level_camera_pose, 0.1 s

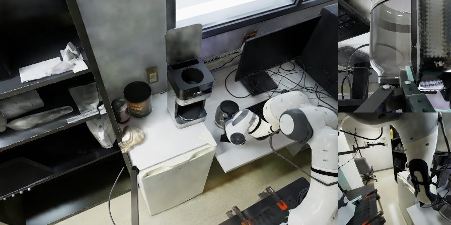R 370 1235 856, 12 60 79, -99 2 13, 31. Camera 1267, 0 81 58, 100 0 0
R593809464512560579401502513031

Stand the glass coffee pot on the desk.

R592812461512559580401500515001
